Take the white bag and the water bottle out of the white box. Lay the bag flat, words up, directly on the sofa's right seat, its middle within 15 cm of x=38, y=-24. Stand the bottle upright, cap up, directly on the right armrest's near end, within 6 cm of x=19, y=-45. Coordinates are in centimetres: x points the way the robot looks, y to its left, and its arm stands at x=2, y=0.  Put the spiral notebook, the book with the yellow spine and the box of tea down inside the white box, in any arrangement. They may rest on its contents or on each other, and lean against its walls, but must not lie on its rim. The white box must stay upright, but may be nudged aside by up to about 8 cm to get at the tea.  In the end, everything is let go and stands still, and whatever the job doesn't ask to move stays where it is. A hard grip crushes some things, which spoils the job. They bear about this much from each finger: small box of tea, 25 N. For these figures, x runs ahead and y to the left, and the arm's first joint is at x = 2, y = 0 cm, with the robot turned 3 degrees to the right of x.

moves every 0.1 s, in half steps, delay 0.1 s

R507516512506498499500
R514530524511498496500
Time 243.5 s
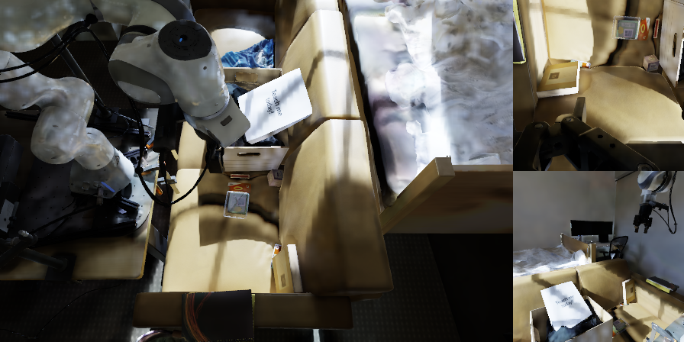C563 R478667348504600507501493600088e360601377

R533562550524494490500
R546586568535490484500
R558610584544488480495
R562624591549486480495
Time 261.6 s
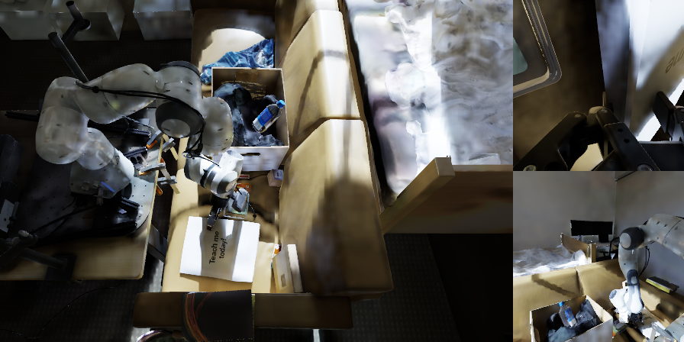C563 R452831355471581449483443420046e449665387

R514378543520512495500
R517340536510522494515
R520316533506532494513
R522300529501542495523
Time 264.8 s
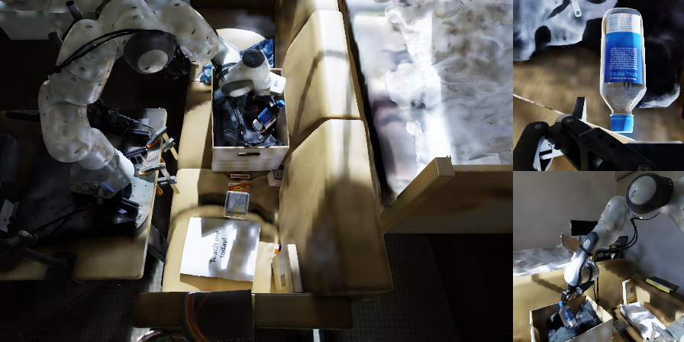C563 R510773466516596523449488585088e429633410

R500500504500506504500
R498502504500504504500
R497502502
R497502502
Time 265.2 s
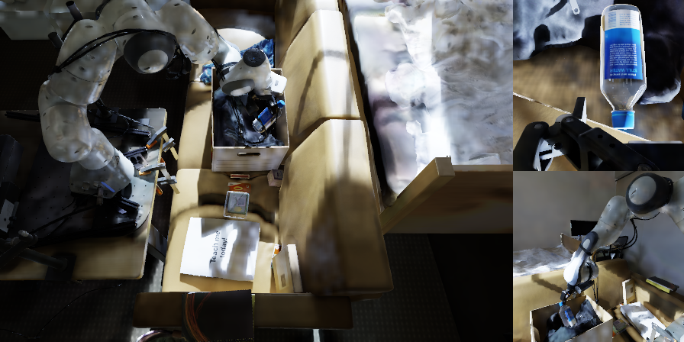C563 R510773466515596523452487587088e429633410

hold
hold
hold
hold
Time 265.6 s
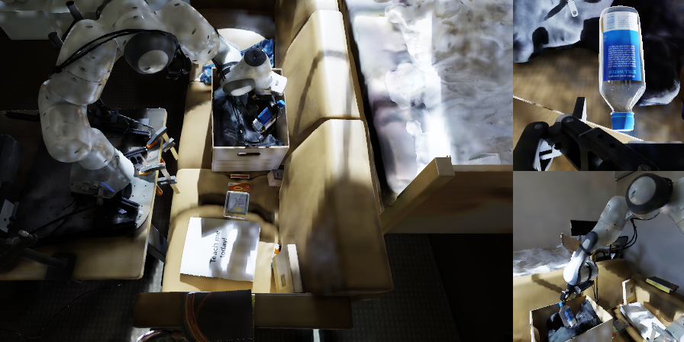C563 R510773467515596523452487587088e429634410

hold
R502516503
R505534509
R509564515
R514586524501502497500
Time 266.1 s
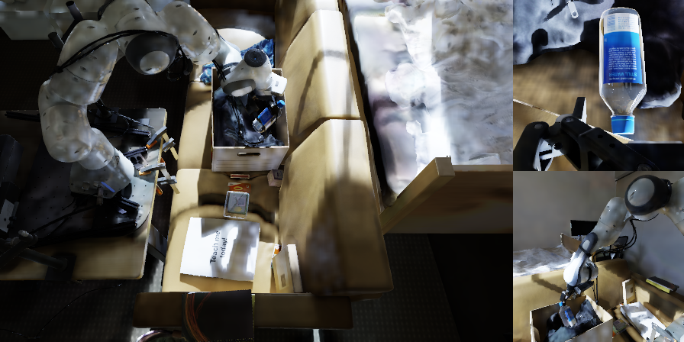C563 R510775467514597522452487587088e430635411

R518592526
R521590527
R524580525
R527572521501502495500
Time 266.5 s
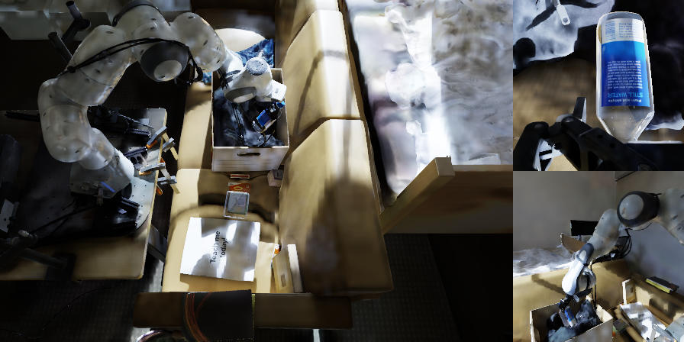C563 R510789470513597522452486587088e435646414

R527562519501502495500
R528556516500500493500
R523536512500500493500
R519520508500500493500
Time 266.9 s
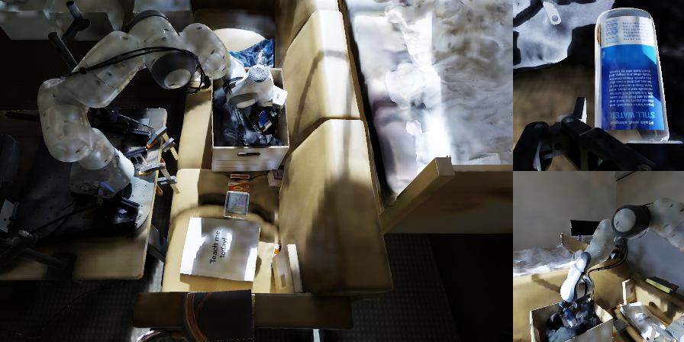C563 R512798472513597523452486587088e438653416

R516508504499500494460
R513500502499500494460
R512498500500500496460
R508498498500500496467
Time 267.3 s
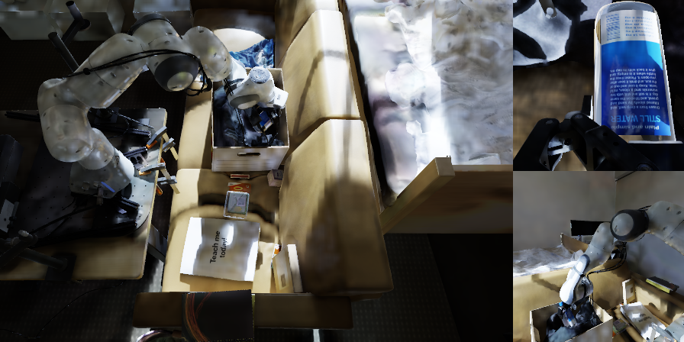C563 R513799473513596523452486587068e438656417

R507500496500502496476
R503502498500500496482
R502502496499500498482
R501500497499500498482
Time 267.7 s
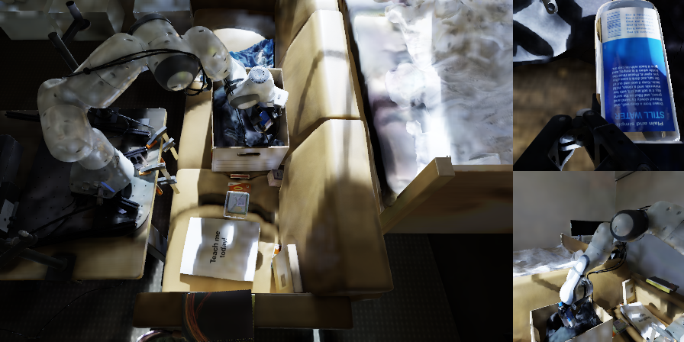C563 R514799473515596523452487587062e438656417

hold
hold
hold
hold
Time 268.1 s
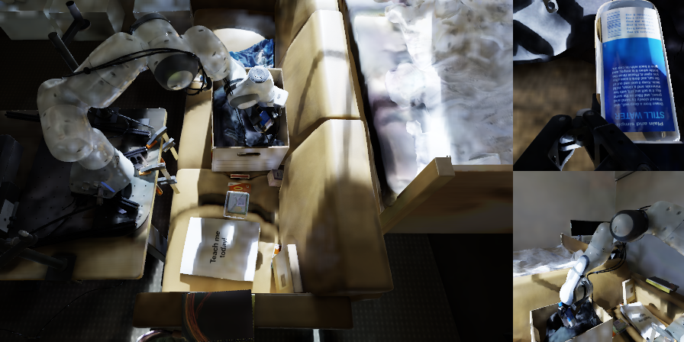C563 R514799473516596523452488587062e438655417

R500500496
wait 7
R495480499
R491458496
R485414495
R479372492
R471336490
R457320491
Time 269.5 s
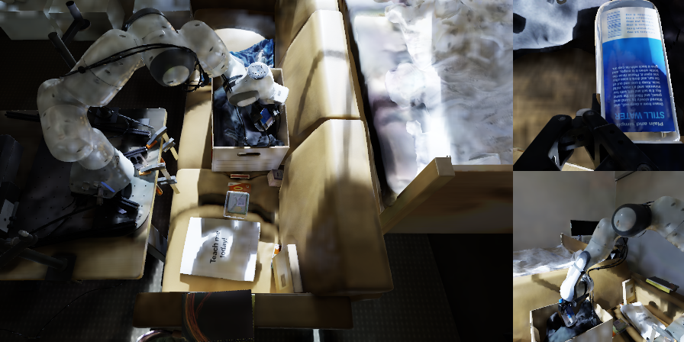C563 R515791472518596523452488587062e436649416

R445318475500506507490
R440322462498510508490
R435338430496522509490
R432352406496532509490
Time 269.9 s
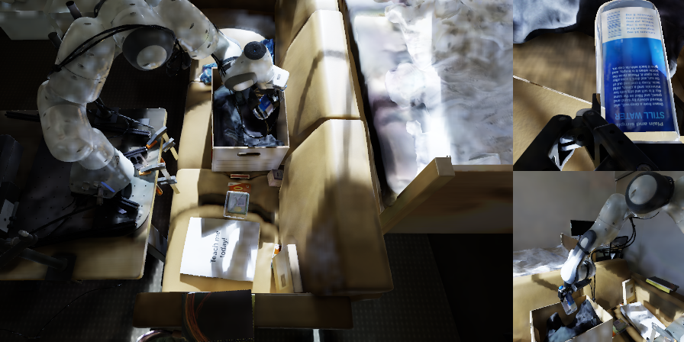C563 R514766469519596522455488589062e426631411

R430380376496544512490
R430400356496554512490
R430426341496560512490
R433444337495564510490
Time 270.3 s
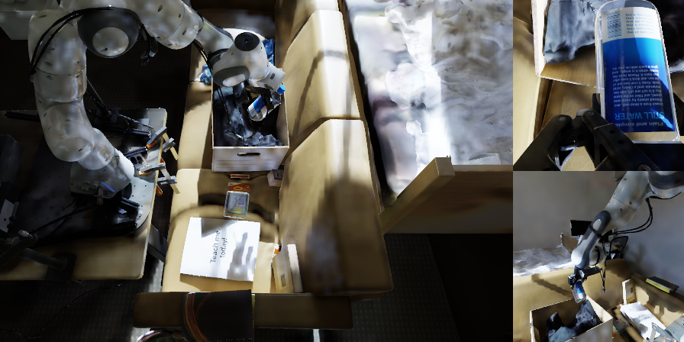C563 R509748446521597514482489598062e412615404

R435454336495566510490
R438460339495566510490
R439460340496566509490
R441460344495566508490
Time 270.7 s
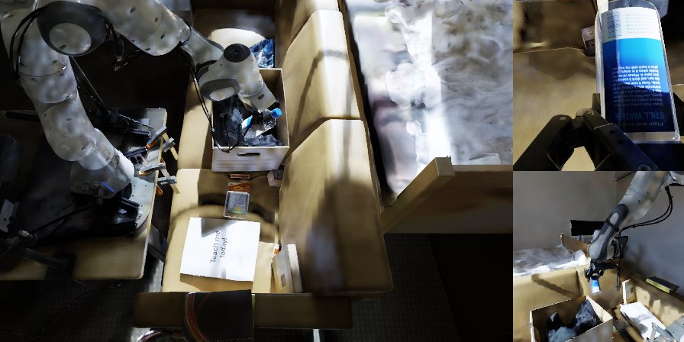C563 R504744421522598504514492599062e403609397

R438460346493568509490
R436462347492568507490
R433464349490570506490
R431466350487570505490
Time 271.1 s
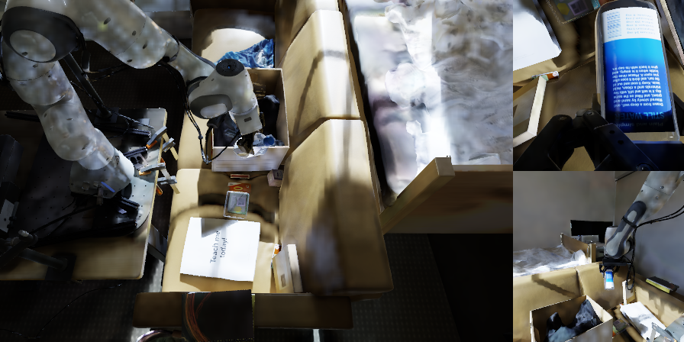C563 R496740391518598491553498585062e395604388

R426468349484570505490
R425470347483572503490
R422472346480572502490
R417472347478572502490
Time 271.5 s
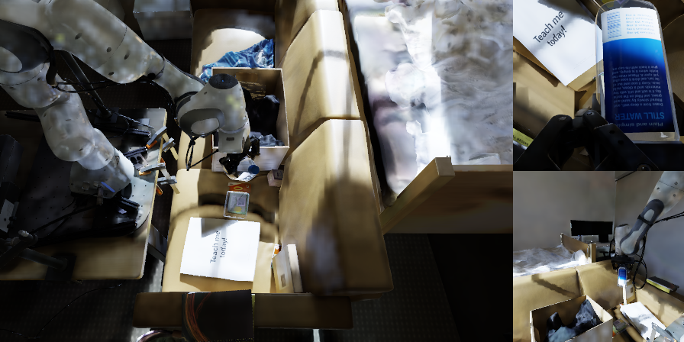C563 R486738366510597477581506558062e389602381

R414474349473572502490
R412476350472572503490
R407480353469572502490
R404482352466570502490
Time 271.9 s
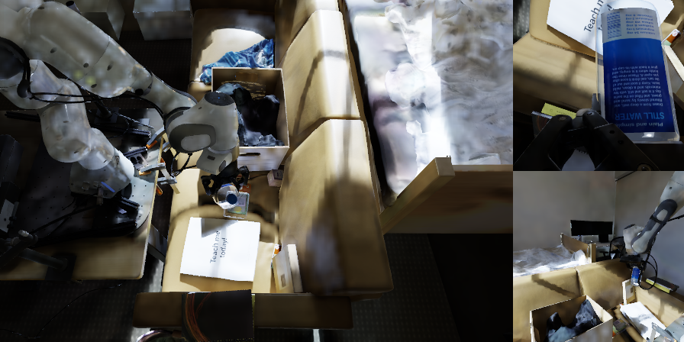C563 R473737342496593464597513522062e385602376

R400484352464570503490
R398486353463570504490
R398486353463570504490
R402490351461570505490
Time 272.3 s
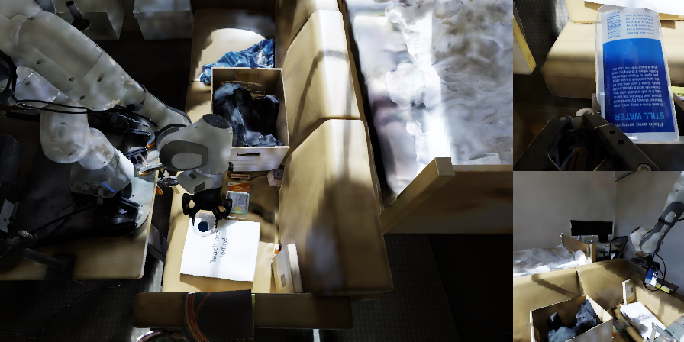C563 R458737323481587455598515487062e384602374

R404490348459570506490
R408490343458570509490
R412490341457570510490
R412492338456568512490
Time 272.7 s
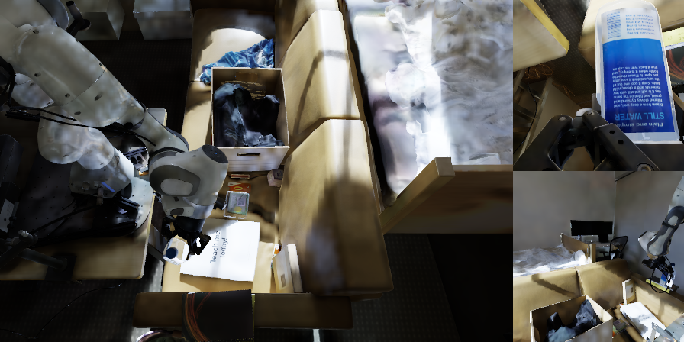C563 R439738299459578452583510445062e391604372

R422508353461562512490
R431522369465554512490
R450546397474540511490
R468568416479528508490
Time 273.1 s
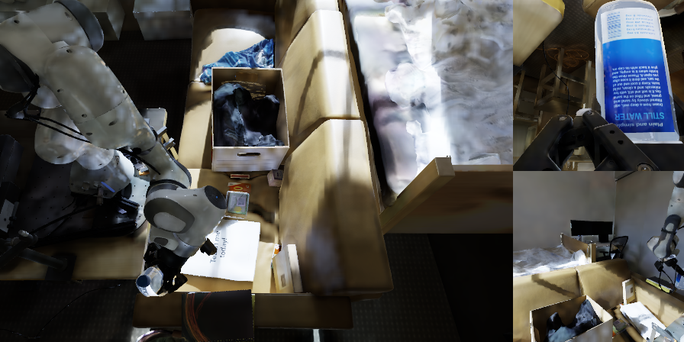C563 R424740280442569456562502422062e405609369

R485588439485516507490
R494600455491508505490
R502594468494502506490
R508584474
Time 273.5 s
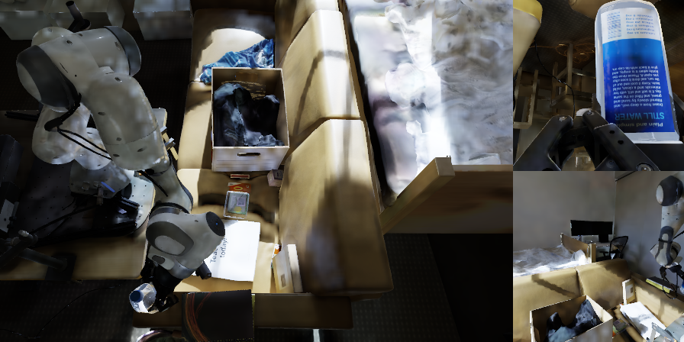C563 R419753273438566457556498417062e419618367

R513556483
R518532487
R520514490
R520506495
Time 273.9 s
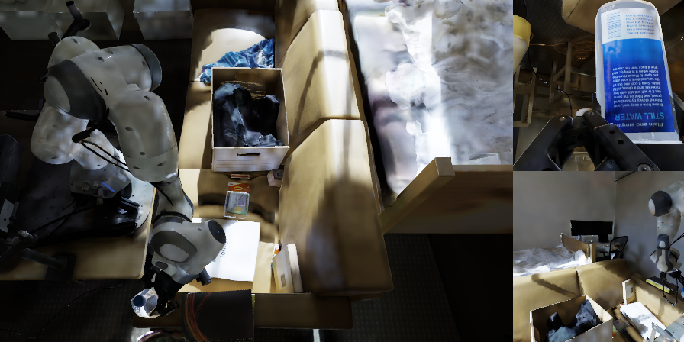C563 R419759271437563455557498418062e425625365

R520506498
R516506500
R512504500
R507502500
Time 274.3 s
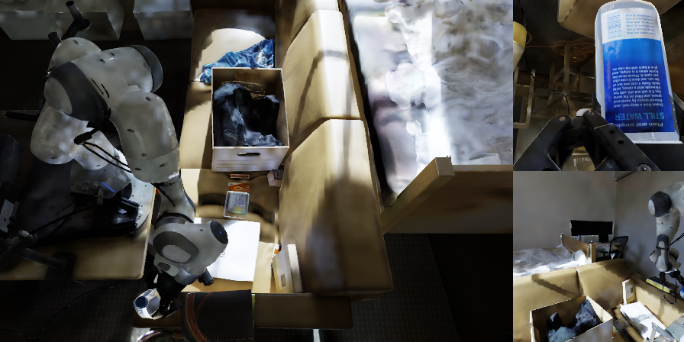C563 R421760271438564455557497418062e426625365

hold
hold
R497498502
hold
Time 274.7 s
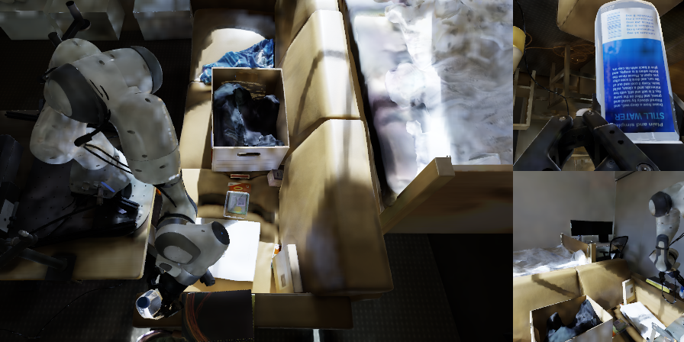C563 R421760271438564456556498417062e426625364

hold
hold
hold
hold
R500504500
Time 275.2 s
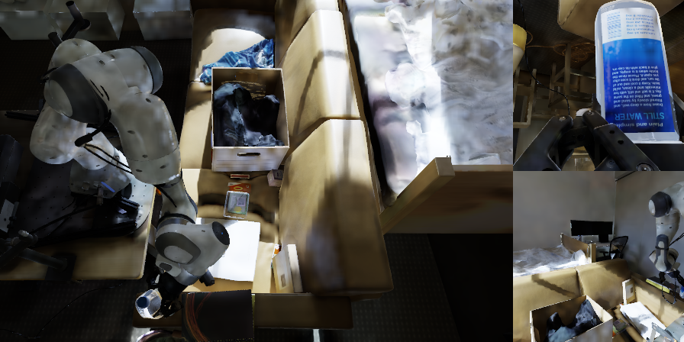C563 R421760271437564456556498417062e426625364

R500510500
R500512500
R502516499
R503520498
R503520498
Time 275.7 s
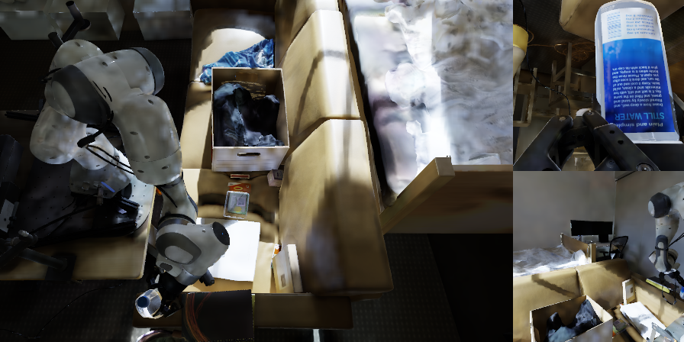C563 R421761272437563456556499417062e427626364

R504522495
R504524495
R500500500500500500490
R500500500
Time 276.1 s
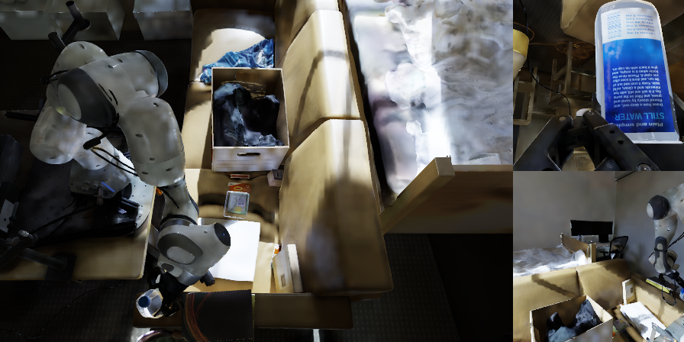C563 R420763272436563456557500418062e428628364

hold
hold
R500498500500500500527
R500498500500500500527
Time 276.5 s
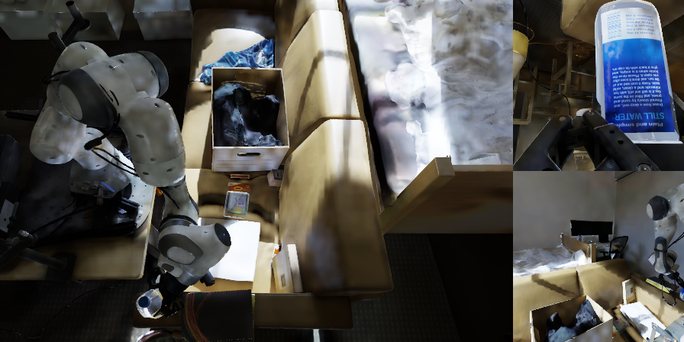C563 R420763272436563456557500418061e429628364

R500498500500500500527
R500498500500500500519
R500498500500500500510
hold
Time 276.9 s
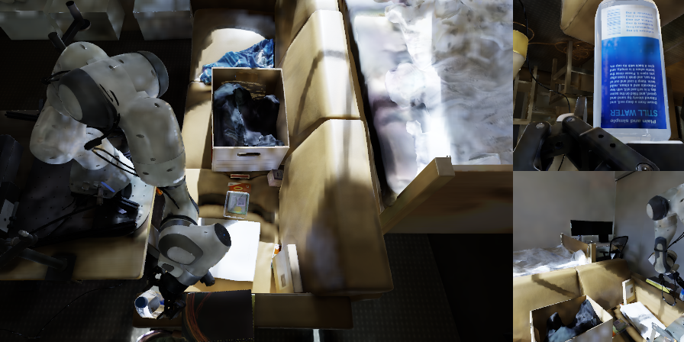C563 R420763272436563456557500418088e429628364

hold
hold
hold
hold
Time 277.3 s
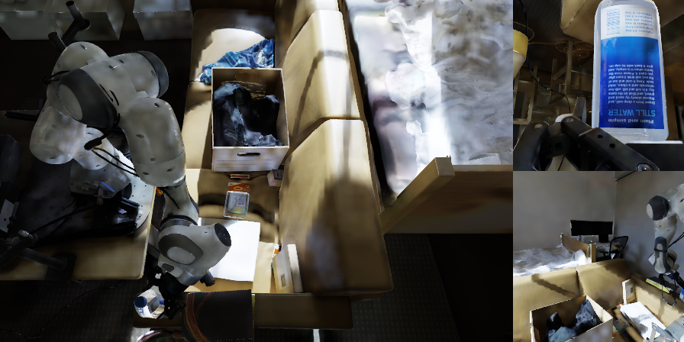C563 R420763272436563456557500418088e428628364

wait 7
R512484509
R525470518
R545448532
R560430546
R577428540509492492500
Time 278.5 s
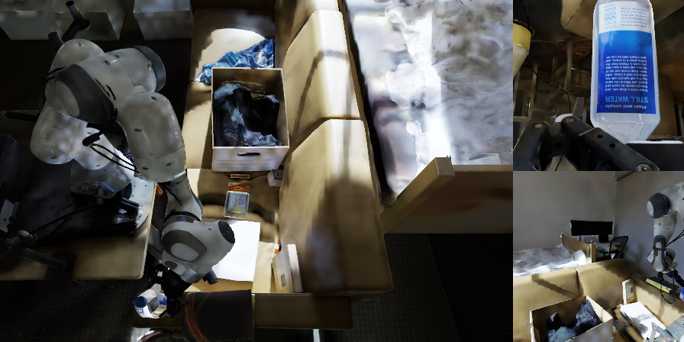C563 R425757274435562455557500417088e426625366

R586432527518484487500
R591454492533472478500
R589474461545462471500
R589496435553454464500
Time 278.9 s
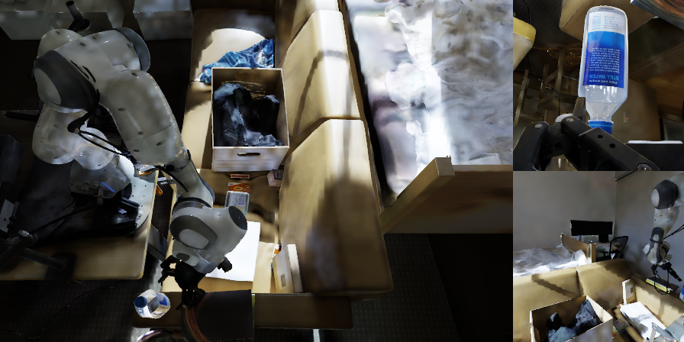C563 R438749276444570456565505424088e420619368

R589510419555450460500
R588532405555448460500
R591550399554446461500
R586582390550446463500
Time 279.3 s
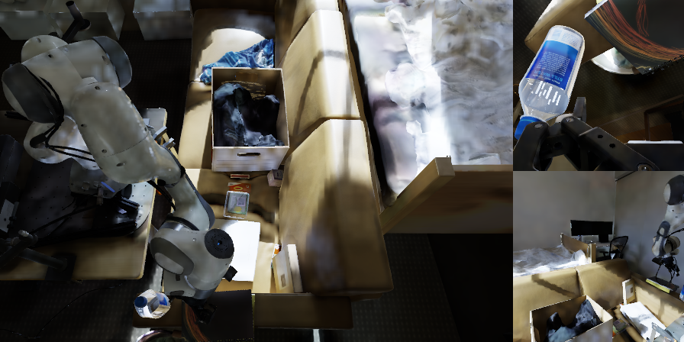C563 R452749263473592473585510448088e412618354

R581610379546450468500
R572630380539456472500
R567640383537462476500
R557626408529472483500
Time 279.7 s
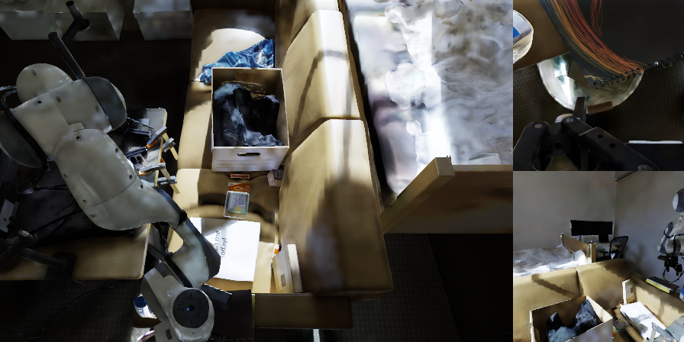C563 R460760247493599491596504472088e410628337

R548606429524478486500
R539574456514488492500
R529550478509494495500
R521534492
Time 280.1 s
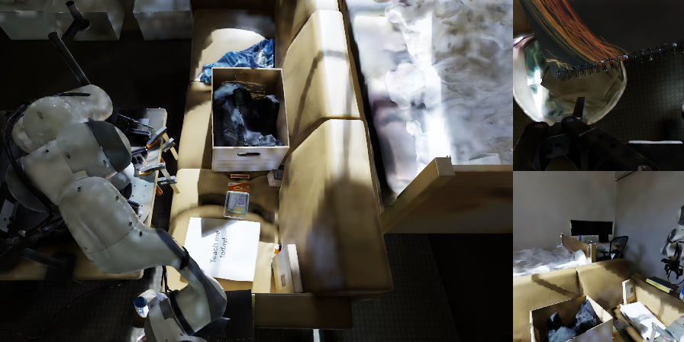C563 R465770238500600499598500482088e411640325

R514528501
R505526501
R501528502
R500528500
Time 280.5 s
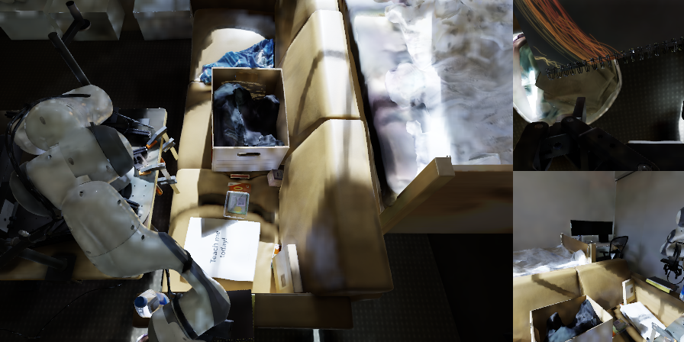C563 R466770238500600500598500483088e411642324

R500520500
R502510499
hold
R502496499
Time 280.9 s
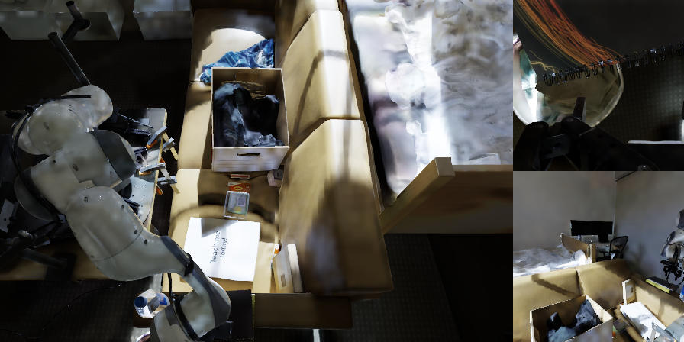C563 R466774238500600501598500482088e412645323

R500494500
R498496501
R498498504
R498498504
R498498504
R498498504
R498498504
R498498504
R498498504
R498498504
R498498504
R498498504
R498498504
R499496503
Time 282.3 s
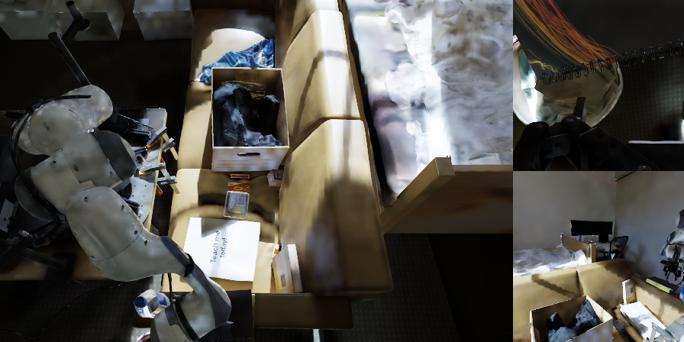C563 R466774238500600501598500482088e412645323

hold
hold
hold
hold
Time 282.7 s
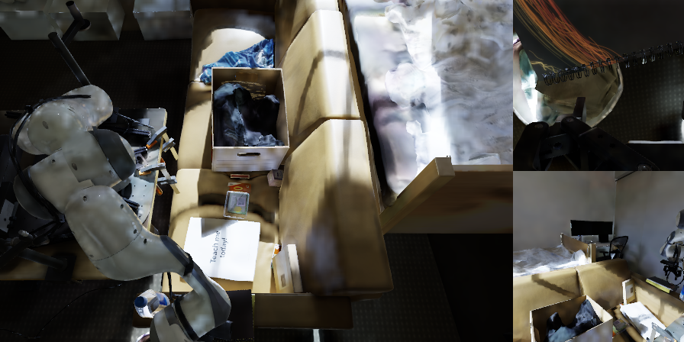C563 R466773239500600501598500482088e412644323

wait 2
R500522496
R500542493
R503568489
R504590484
R507602480
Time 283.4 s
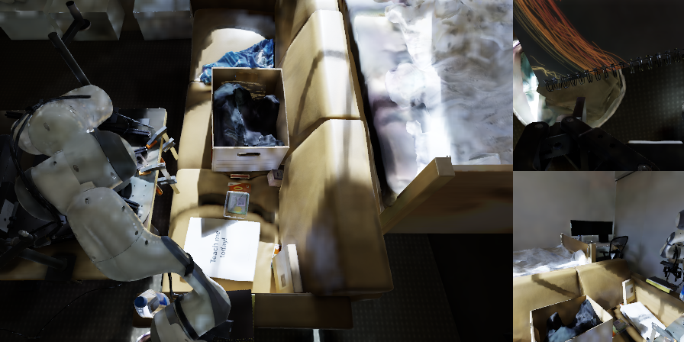C563 R465778240499600502598501482088e412647322

R510606478
R513588478
R513570478
R514546489
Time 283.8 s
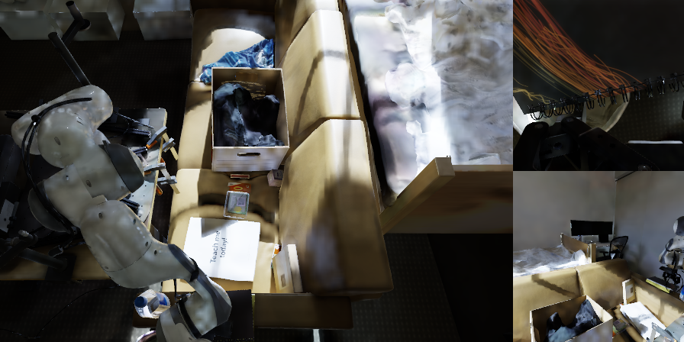C563 R465791241499600502598502481088e414654320

R516530500
R520518514
R521514527
R519506535
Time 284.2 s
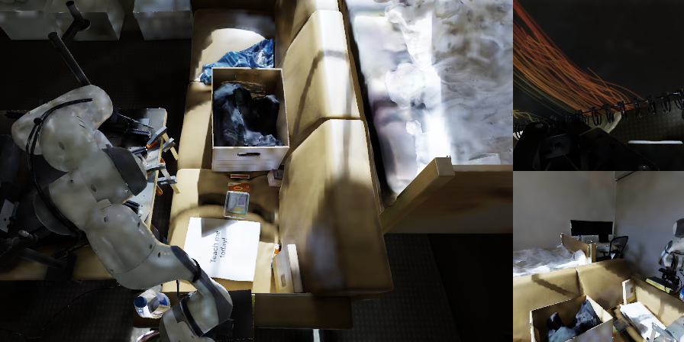C563 R466793242500600501598501482088e415655319

R515498540
R511488545
R509484550
R510480552
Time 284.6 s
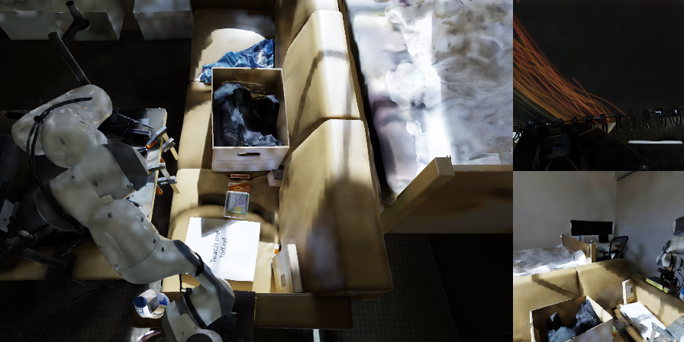C563 R468793246500600501598500482088e416653321

R511478554
R510482559
R511484561
R507488547
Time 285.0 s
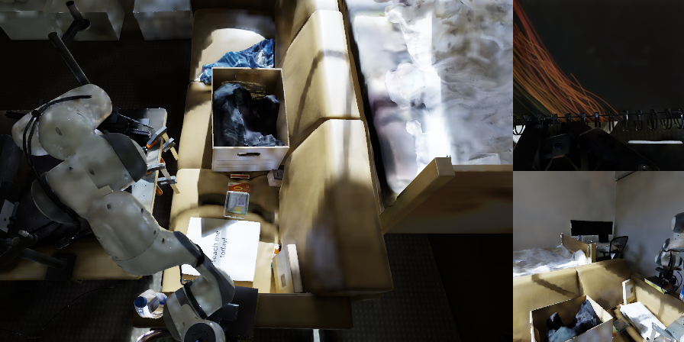C563 R469789251500600500598500482088e416648324

R503492533
R501498521
R500502516
R499504514
